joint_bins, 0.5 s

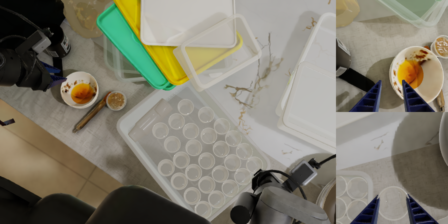R joints -69 -75 80 -145 -44 85 26, 304 -242 103, 44 -17 -88, -37 -93 0, 40. L joints 13 58 19 -103 88 67 119, 324 391 75, 44 -41 -80, -41 -88 22, 33. Camera 147 -19 1065, 21 10 -97, 44 -90 0

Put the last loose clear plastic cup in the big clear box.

109 128 125 126 116 101 62 91 128 128 128 128 128 128 128 80
